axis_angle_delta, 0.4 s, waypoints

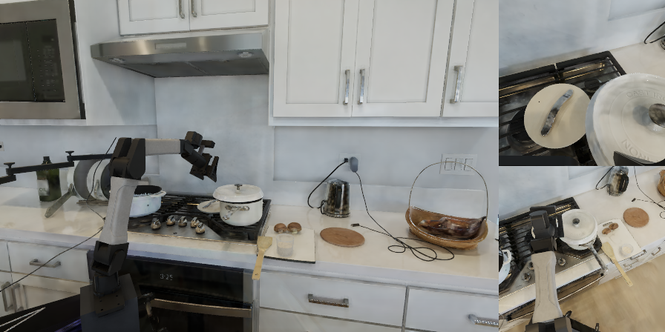R 454 273 234, 75 38 -54, 44 -90 -2, 74. Camera -25 -814 497, 54 83 -17, 84 -54 1

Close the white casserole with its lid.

position: 4.4 -10.8 0.6; rotation: 0.20 -0.73 -0.66 11.7; gripper: 7.4
